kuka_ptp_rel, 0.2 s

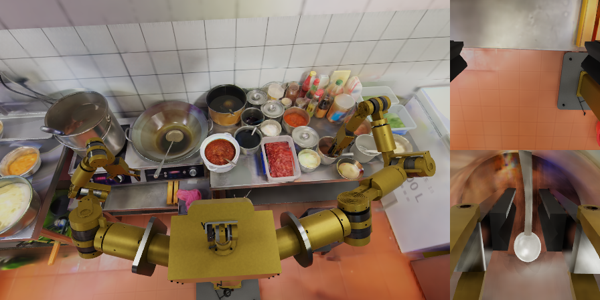R joints -43 14 74 -87 76 120 119, 437 -598 304, 1 1 -100, -97 23 0, 20. L joints 33 49 -62 -113 -77 134 -70, 359 483 276, 2 -1 -100, 3 -100 1, 91. Camera -181 -10 1428, 52 -1 -85, -5 -100 -2

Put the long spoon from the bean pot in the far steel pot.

R: PTP_REL {A1 -0.41, A2 -0.55, A3 0.11, A4 -0.33, A5 0.65, A6 -0.54, A7 0.23}
R: GRIP(0.0)
